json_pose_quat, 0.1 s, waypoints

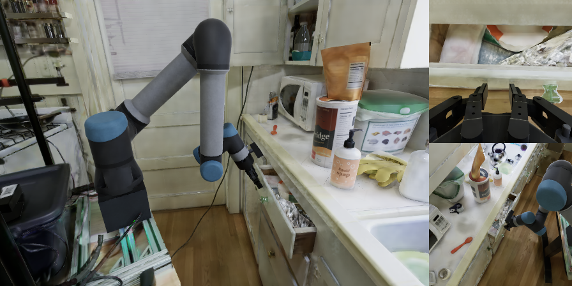R 529 -76 -124, 45 -18 -87, -38 -92 -1, 32. Camera 11 -694 384, 42 83 -37, 88 -47 -4
{"arm": {"position": [0.529, -0.076, -0.124], "rotation": [0.046, 0.949, -0.189, 0.247], "gripper": 0.032}}

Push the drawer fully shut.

{"arm": {"position": [0.551, -0.085, -0.125], "rotation": [0.051, 0.947, -0.188, 0.257]}}
